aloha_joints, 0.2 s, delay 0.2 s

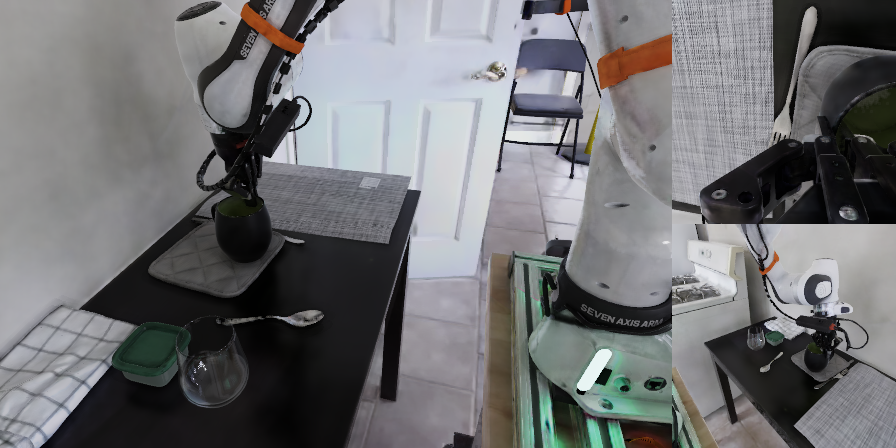R joints 0 23 -12 -120 -13 144 -2, 575 -159 108, 0 -21 -98, -1 98 -21, 8. Camera 182 508 511, 27 -81 -52, -95 -31 -2
[-0.002, 0.396, -0.216, -2.088, -0.231, 2.508, -0.033, 0.09]

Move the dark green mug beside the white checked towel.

[0.031, 0.362, -0.215, -2.085, -0.239, 2.465, -0.005, 0.00]
